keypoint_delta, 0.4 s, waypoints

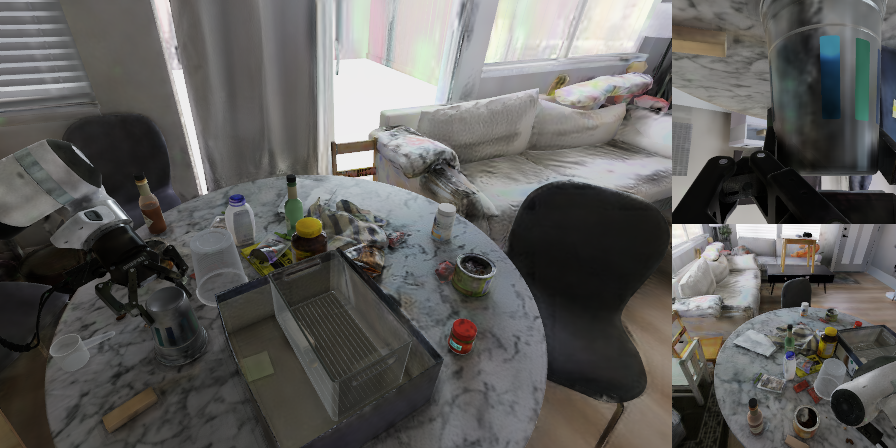R -286 475 415, 66 58 -48, 58 1 81, 70. Camera 583, 1 57 82, 100 -1 0

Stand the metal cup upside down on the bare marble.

R500500499502499504496500498
